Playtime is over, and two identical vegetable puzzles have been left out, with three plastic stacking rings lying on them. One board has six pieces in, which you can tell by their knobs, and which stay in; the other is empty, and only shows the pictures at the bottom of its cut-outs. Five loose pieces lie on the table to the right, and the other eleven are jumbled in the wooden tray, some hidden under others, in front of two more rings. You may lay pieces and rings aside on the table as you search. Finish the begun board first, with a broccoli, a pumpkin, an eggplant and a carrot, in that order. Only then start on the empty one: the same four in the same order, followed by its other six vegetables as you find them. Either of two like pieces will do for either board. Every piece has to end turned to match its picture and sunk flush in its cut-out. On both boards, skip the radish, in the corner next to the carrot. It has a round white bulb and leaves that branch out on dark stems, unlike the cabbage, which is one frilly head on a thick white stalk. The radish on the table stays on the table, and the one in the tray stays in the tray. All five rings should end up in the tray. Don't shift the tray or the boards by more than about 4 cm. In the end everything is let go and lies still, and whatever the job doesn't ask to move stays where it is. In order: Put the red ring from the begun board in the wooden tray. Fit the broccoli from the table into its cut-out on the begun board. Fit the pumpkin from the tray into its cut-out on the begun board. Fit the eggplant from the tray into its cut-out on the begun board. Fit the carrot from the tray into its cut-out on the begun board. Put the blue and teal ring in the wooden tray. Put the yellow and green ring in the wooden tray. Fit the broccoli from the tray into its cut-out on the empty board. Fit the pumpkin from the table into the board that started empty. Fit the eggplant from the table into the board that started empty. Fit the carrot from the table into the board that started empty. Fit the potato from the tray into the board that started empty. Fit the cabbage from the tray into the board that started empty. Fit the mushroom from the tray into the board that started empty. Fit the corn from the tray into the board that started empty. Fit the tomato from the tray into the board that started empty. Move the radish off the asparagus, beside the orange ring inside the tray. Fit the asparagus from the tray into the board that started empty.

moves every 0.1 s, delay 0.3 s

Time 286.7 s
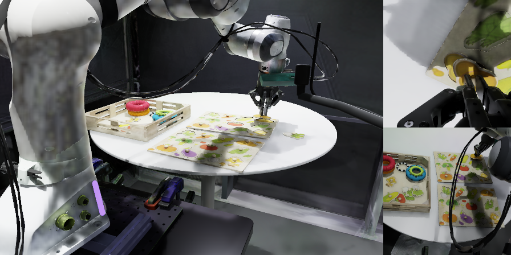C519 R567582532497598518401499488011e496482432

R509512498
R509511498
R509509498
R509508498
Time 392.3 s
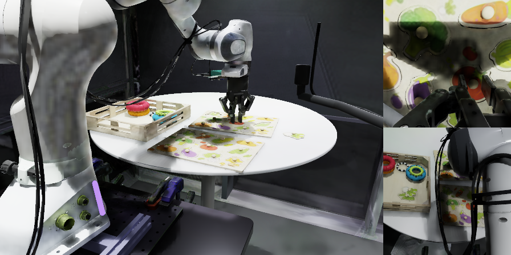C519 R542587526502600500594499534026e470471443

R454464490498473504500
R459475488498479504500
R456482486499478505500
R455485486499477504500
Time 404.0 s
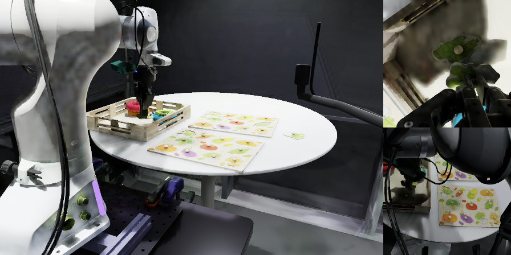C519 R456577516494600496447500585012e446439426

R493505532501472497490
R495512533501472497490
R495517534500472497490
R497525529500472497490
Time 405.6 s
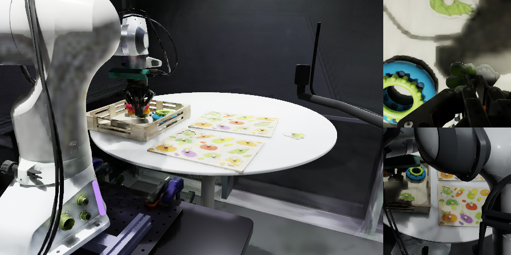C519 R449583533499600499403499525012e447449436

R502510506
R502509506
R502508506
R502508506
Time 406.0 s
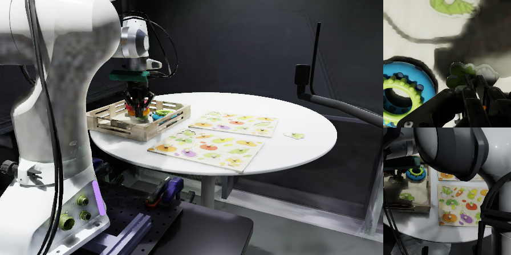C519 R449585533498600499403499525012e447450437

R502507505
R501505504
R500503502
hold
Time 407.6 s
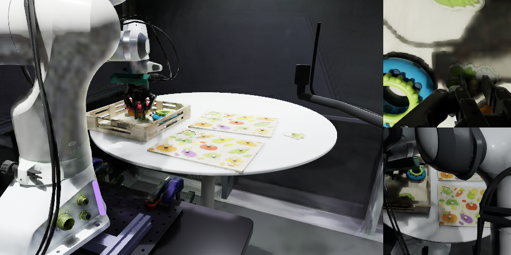C519 R450588535499600500403499524027e448453438

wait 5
R500491499
R500482499
R500474488499496500500
R501467475498492500500
R501470459498489500500
R502476447497487500500
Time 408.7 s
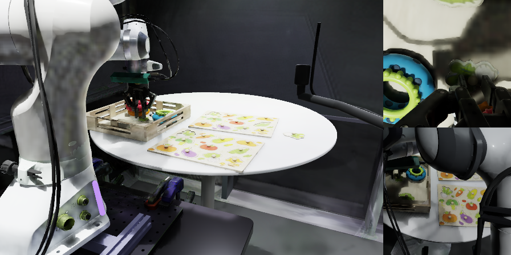C519 R450586536499600501403499524027e448452438

R503482442497487500500
R503486444498488500500
R503489451499489500500
R502490459501490500500
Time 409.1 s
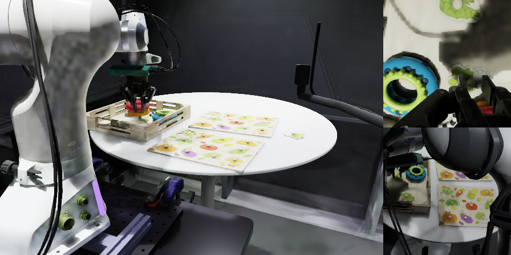C519 R450580530500600499401500517027e448446433

R502491466501491501500
R502492471501492501500
R502493477501493501500
R502496481501494501500
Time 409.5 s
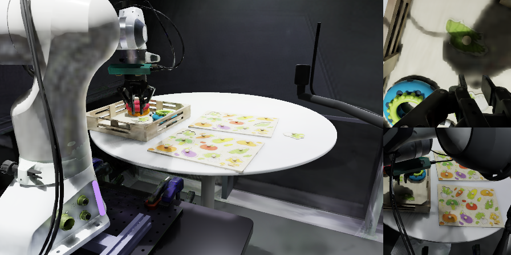C519 R451578518500600496400500508027e449439426

R502499484502494500500
R502502486502494500500
R502504487502493500500
R502503488501494501500
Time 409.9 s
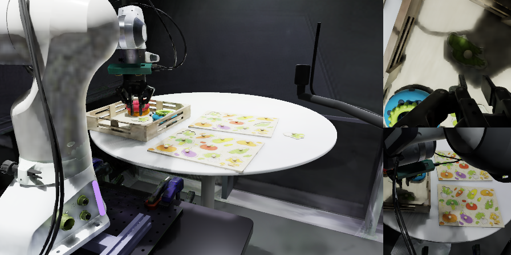C519 R451577514500600496400500504027e449437424

R502501490501495501500
R502499492501496501500
R502498494502497500500
R502497495502497500500
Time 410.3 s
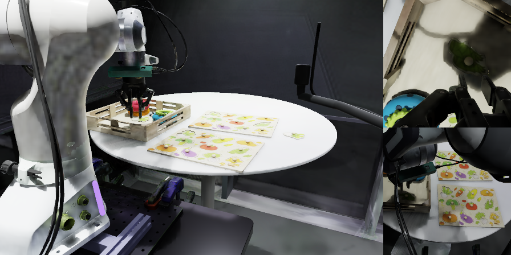C519 R451579512500600496400500501027e449437424

R501497495502497500500
R501497494501497500500
R501497494
R502497495
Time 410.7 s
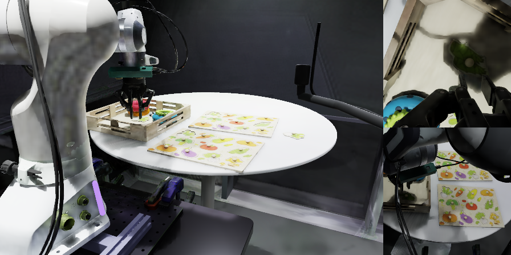C519 R451579511500600496400500500027e449437424

R502497497
R501498499
hold
hold
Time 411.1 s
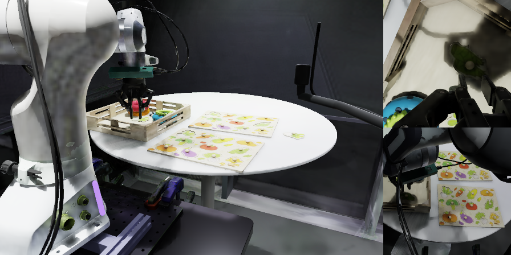C519 R451579510500600497400500498027e449436423

hold
hold
hold
hold
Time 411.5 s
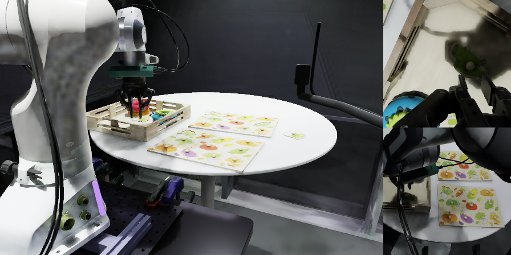C519 R451578509500600497400500497027e450436422

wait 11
R500500502
hold
hold
hold
hold
hold
hold
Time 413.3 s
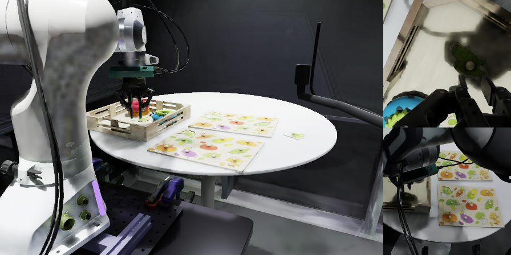C519 R451579510500600497400500497027e450436423

R500506497501500501500
R500511495
R500515494
R500514493
R501513492
R502510492
R502509492
R502509492
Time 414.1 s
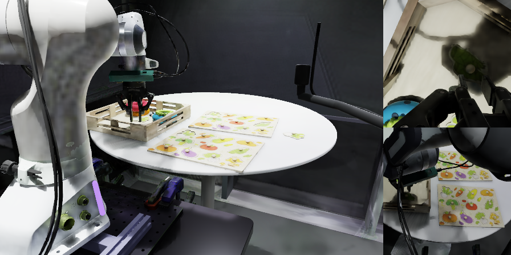C519 R451582509500600497400499497027e450437424

R503509492502500501500
R503509492
R503506492
R503503493
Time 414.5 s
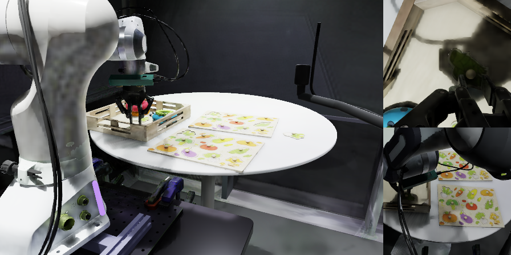C519 R451585509499600497400499497027e450438425

R502501494
R502499495
R502499495
R502499495
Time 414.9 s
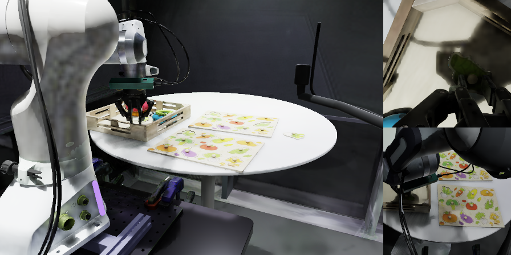C519 R451587508499600497400499498027e451439426

R501498495
R501497496
R500497496
R500497497
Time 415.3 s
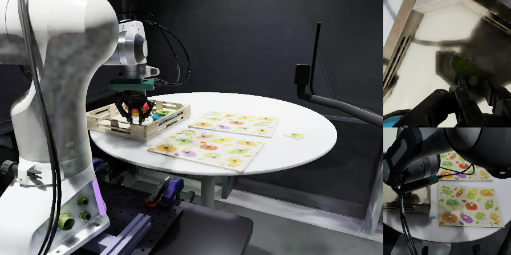C519 R451588508499600498400499498027e451439426

R499497499
R499498501
R499498501
R498499501
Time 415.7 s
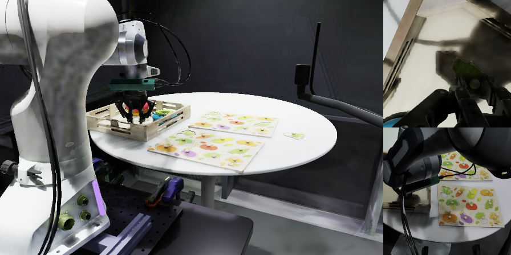C519 R452587506499600498400499497027e451439425

hold
hold
hold
hold
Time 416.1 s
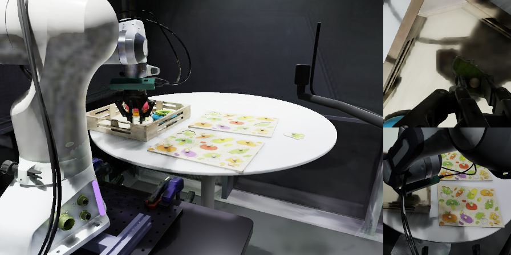C519 R451587507499600499400499497027e451438425

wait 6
R500501500500500500474
R500501500500500500474
R500501500500500500478
R500501500500500500487
R500501500500500500488
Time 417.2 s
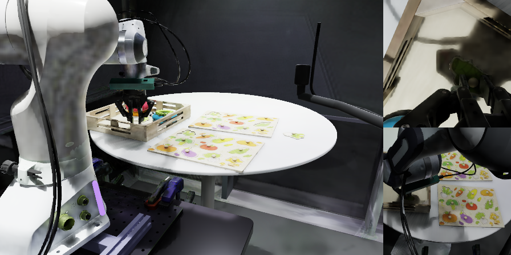C519 R451587507498600499400498498018e451438425

R500501500500500500488
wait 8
R500490500
R500479500
R505461501500508500490
R510444500499515499490
R522444501499521499490
R535449501499523498490
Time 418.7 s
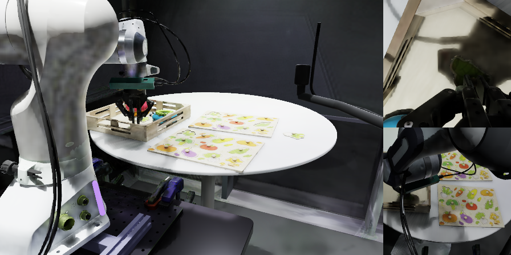C519 R451586507498600499400498498012e451437424

R537464501500521498490
R543480502499521499490
R546492504499522499490
R543497505499520499490
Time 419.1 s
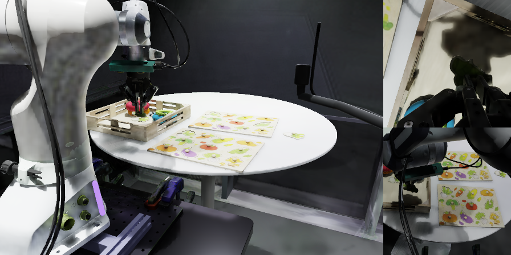C519 R456572508498600499401498514012e450432417

R546500507499521499490
R547503509499522499490
R543504510499520499490
R546505511499521499490
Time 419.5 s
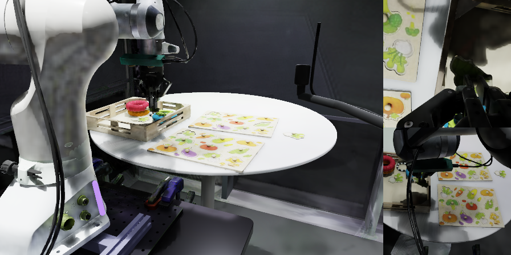C519 R468568507498600500405499532012e452431415

R548506511499521499490
R544505511499520499490
R547505511498521500490
R549505511498522500490
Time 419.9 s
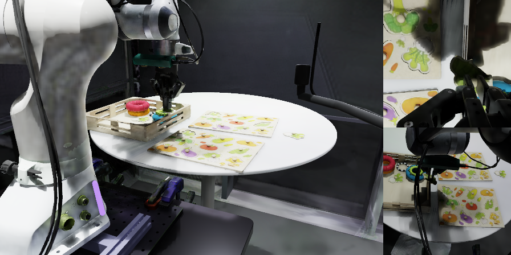C519 R480569508499600500413499549012e455432417

R546505511498520500490
R548505512499520499490
R550506511499521499490
R545506511499520499490
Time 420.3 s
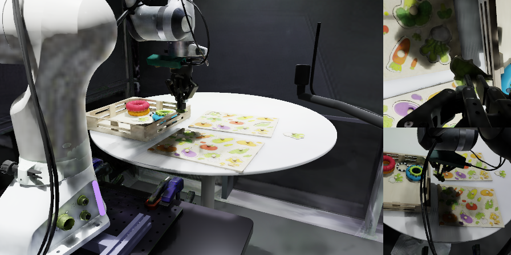C519 R492570510499600500423499564012e458435420

R548506510498521499490
R550506511498522499490
R546506510498520499490
R549506511499521500490
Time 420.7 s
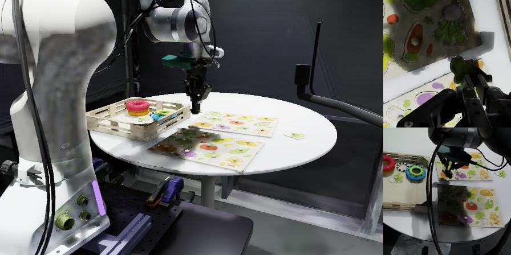C519 R505571511499600501436499577012e462439423

R551507511499522500490
R547506510499520500490
R550507510498520499490
R551507510498521499490
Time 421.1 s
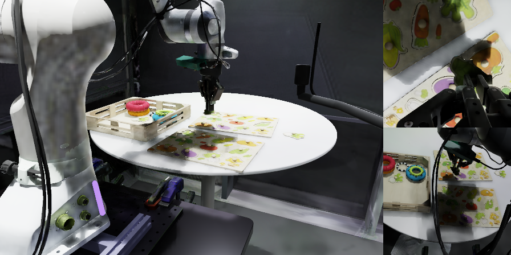C519 R517572513499600501451499587012e466443426

R547507510498520499490
R549507510499521499490
R552508510499522499490
R548507509498520500490
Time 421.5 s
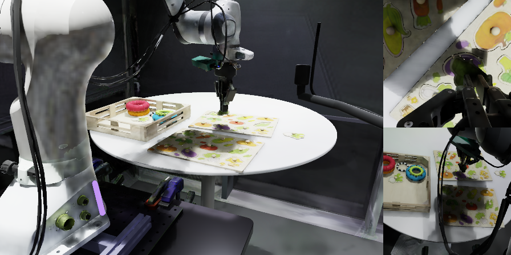C519 R530573515499600501468499595012e470448429

R551507509498521500490
R553508509498521500490
R549508509499520499490
R548511509499520499490
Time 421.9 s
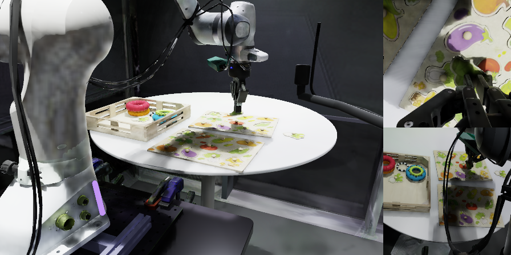C519 R542574516499600501486499599012e475455432

R544514509498520499490
R541515508498518499490
R534514507498515499490
R525517506498513499490
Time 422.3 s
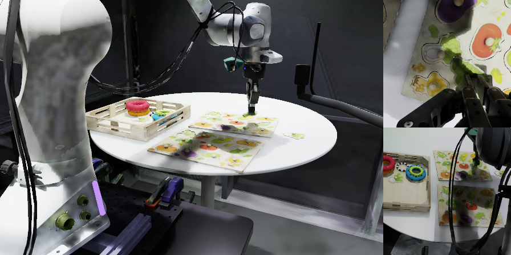C519 R554575518499600502503498600012e481463434

R517518504498511499490
R512517503498510499490
R509515502498508499490
R509513501498508499490
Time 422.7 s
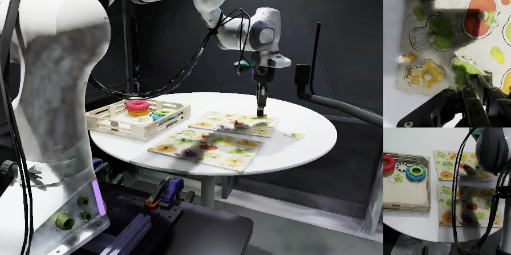C519 R562579519499600501516499599012e485471436

R509510500499507499490
R509509499499506499490
R509508499499505499490
R509507499499504499490
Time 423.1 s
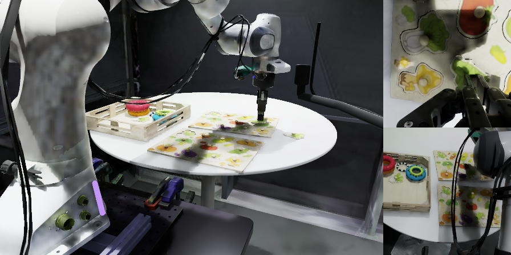C519 R562583520499600501521499598012e486475437

R509507499499503499490
R508506499499503499490
R508506499499503499490
R508505500499503499490
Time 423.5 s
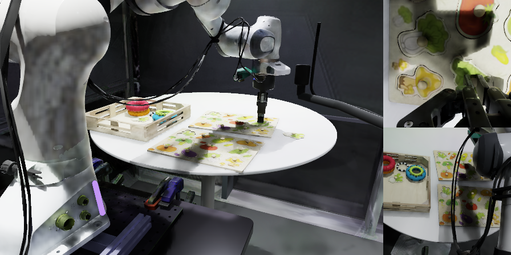C519 R562585520499600501523499597012e486476437

R508504500499503499490
R508503500499503499490
R507503499499503499490
R507503499499503499490
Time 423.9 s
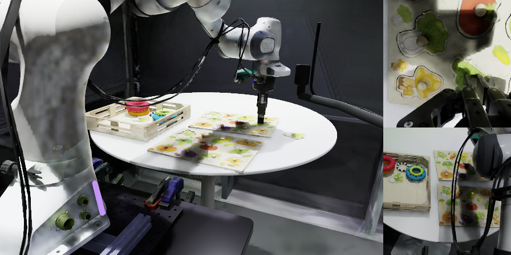C519 R563586520499600501523500597012e486477437

R506503498499503499490
R505503498
R503503497
R501503497
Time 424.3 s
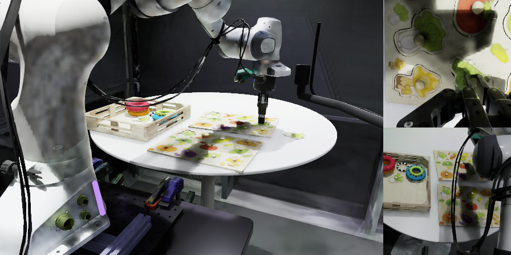C519 R563586521499600501524499597012e487478437

R501503497
R500503497
R500503497
R502502497
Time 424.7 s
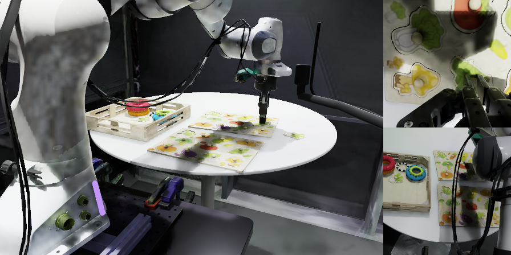C519 R564586521500600501526499597012e487479437

R503500497
R504500497
R504501498
R503501499
R503501500
R503501501
R503501501
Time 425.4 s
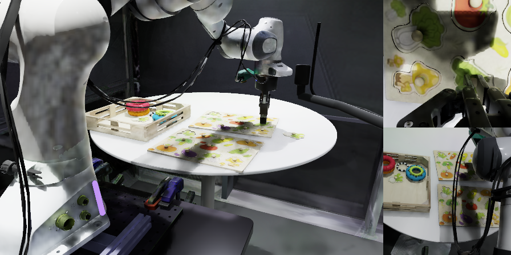C519 R565586520500600500526500597012e487479437

R504501501
R504501502
R504501501
R503501501
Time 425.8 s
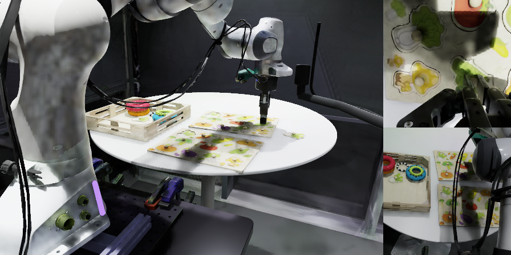C519 R565586520499600500526500597012e487480437

R503501501
R502500501
R501501500
R501502499
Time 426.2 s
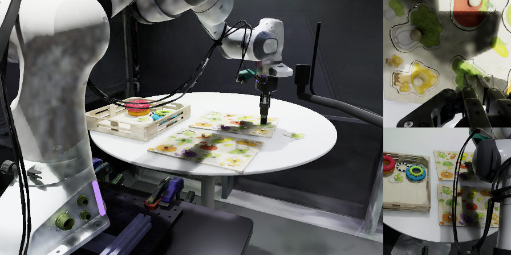C519 R565587520499600500526500597012e488481438

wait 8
R500501500500499499514
R500500500500499499514
R500500500500499499514
R500498501501499499505
R499496502
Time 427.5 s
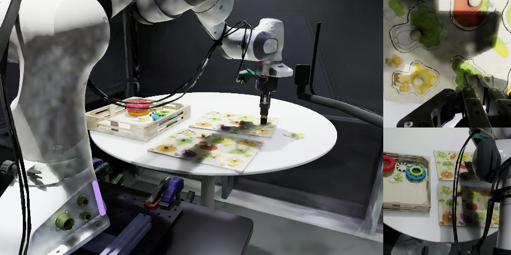C519 R565587520500600500526500597017e488481438

R499496502
R498496502
R497496501
R497496500
